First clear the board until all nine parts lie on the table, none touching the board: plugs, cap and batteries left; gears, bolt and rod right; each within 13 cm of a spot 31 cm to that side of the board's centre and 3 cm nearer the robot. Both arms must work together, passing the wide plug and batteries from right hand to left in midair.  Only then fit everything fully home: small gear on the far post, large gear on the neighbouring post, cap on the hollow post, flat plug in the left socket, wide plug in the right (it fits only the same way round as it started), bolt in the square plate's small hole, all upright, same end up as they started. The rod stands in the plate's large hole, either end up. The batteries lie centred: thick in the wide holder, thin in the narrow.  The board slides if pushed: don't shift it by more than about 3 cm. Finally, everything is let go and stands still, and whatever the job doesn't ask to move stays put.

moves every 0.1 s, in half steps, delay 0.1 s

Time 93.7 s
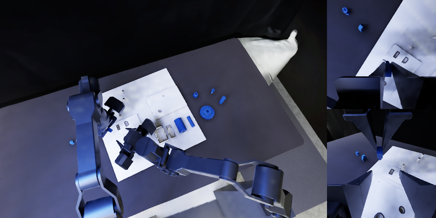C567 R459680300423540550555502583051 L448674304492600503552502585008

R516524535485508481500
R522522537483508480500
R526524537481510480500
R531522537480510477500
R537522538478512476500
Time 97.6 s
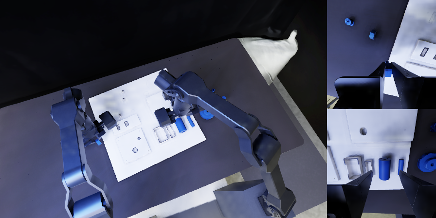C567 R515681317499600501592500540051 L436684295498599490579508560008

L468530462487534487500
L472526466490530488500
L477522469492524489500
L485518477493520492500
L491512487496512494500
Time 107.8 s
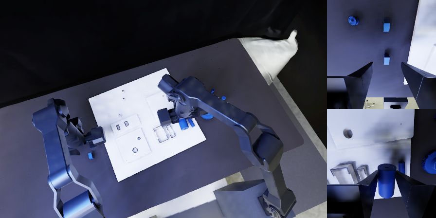C567 R518688319500600501597500524030 L427686285505598480594502534052

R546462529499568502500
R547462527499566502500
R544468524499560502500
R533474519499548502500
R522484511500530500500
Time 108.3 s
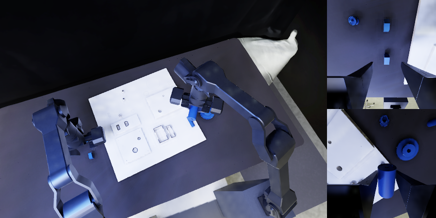C567 R530679327500600501594500465030 L427686285505598480594502534052

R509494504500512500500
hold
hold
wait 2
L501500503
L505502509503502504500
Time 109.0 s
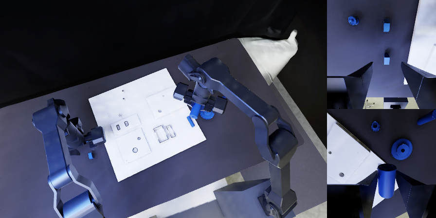C567 R531678328500600501592500461030 L427686285505598480594502534052

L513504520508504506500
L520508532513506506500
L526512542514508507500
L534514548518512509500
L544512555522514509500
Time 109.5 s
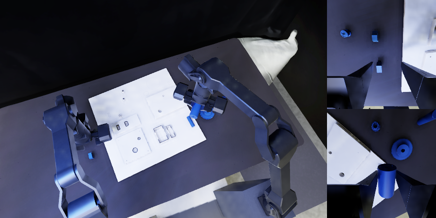C567 R531678328500600501592500461030 L432688292500599488596504529052

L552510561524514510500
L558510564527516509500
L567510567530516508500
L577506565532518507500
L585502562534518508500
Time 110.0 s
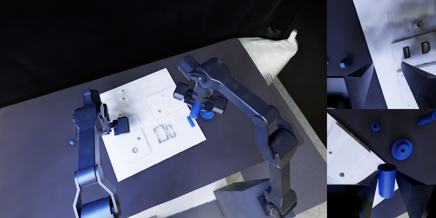C567 R531678328500600501592500461030 L448691308491598515599507515052

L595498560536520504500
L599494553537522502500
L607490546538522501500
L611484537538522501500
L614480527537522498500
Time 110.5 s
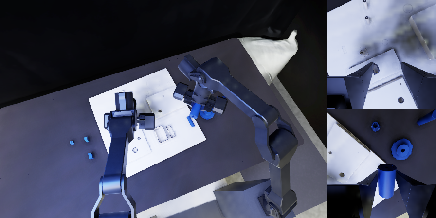C567 R531678328500600501592500461030 L473690320495588547600507499052

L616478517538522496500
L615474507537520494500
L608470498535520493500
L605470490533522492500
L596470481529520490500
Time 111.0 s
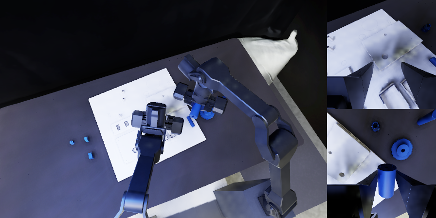C567 R531678328500600501592500461030 L498685322508572569598505483052

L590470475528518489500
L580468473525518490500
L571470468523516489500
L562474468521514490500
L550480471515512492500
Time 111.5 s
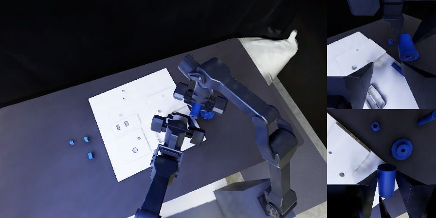C567 R531678328500600501592500461030 L519676315526551582595502468052

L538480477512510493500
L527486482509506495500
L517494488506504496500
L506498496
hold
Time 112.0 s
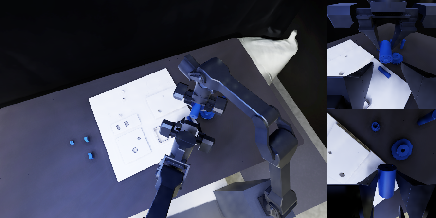C567 R531678328500600501592500461030 L526673312533544584593501463052

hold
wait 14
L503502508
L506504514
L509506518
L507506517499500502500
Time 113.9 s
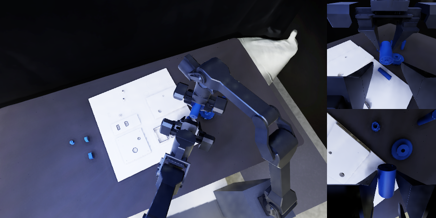C567 R531678328500600501592500461030 L526674314533544584593501464052

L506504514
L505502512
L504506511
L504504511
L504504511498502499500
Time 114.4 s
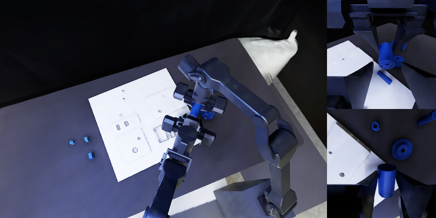C567 R531678328500600501592500461030 L528676317533544584593501463052

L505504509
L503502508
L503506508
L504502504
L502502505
